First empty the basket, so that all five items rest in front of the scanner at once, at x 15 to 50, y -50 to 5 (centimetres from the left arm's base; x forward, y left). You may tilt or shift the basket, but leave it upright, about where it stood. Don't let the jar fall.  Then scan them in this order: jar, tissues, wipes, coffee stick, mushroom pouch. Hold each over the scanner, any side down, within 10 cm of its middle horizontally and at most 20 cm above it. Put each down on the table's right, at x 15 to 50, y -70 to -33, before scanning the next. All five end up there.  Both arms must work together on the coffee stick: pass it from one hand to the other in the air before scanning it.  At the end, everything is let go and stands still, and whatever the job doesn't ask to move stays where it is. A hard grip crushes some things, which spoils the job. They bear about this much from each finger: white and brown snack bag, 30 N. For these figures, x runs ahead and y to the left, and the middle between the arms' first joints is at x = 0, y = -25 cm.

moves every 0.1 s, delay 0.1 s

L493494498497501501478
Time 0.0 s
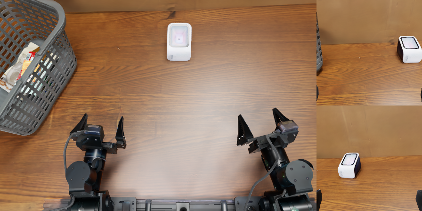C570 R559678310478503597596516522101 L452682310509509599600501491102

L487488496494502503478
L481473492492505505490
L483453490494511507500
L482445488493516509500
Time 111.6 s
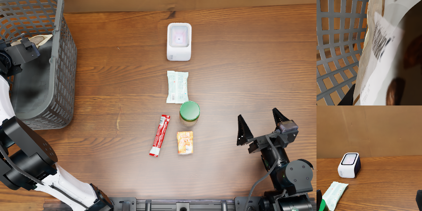C570 R559678310478503597596516522101 L375677363477563574523577441021

L523432477514501508500
L524433479515500508500
L525433480515500508500
L526433480515500507500
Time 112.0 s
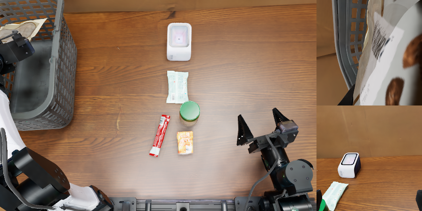C570 R559678310478503597596516522101 L381655356474547584517588456021

L534436483515501507500
L540441484514501507500
L543457487510501505500
L540471489507500504500
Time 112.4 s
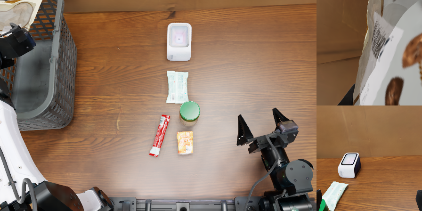C570 R559678310478503597596516522101 L393634353475529592510596472021

L536481491505499503500
L520490493502496503500
L520494494500496503500
L525497494500496503500
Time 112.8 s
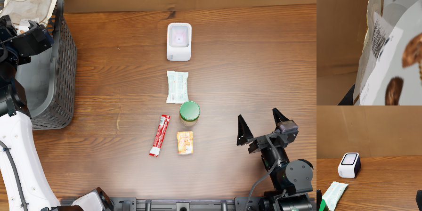C570 R559678310478503597596516522101 L406628352480523595508597478021

L534498494500497503500
L522497493500496504500
L520499492500495504500
L521506491499494504500
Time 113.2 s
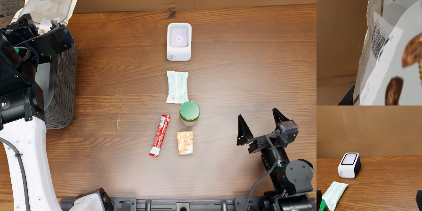C570 R559678310478503597596516522101 L419628353484523596507597478021

L530510492498496503500
L518504492499495503500
L512509490499494503500
L512517487499494504500
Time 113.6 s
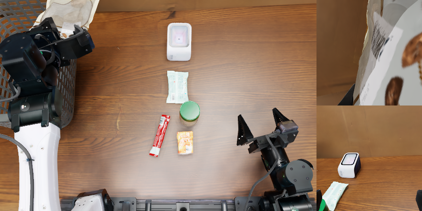C570 R559678310478503597596516522101 L430632352488524596507597476021

L519525486498495503500
L510517488498495503500
L503520487498494503500
L500524485498494504500
